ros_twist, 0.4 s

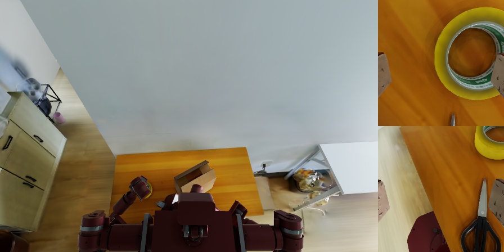R 169 178 165, 5 66 -75, 92 -33 -23, 74. L 287 324 93, 9 16 -98, 87 -50 0, 74. Camera -85 38 1378, 57 -3 -82, 0 -100 3

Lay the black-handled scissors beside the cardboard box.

right_twist: {linear: {x: 0.086, y: -0.070, z: -0.204}, angular: {x: -0.61, y: -0.26, z: -0.34}}
right_gripper: {position: 0.074}
left_twist: {linear: {x: 0.000, y: 0.000, z: 0.000}, angular: {x: 0.00, y: 0.00, z: 0.00}}
left_gripper: {position: 0.074}
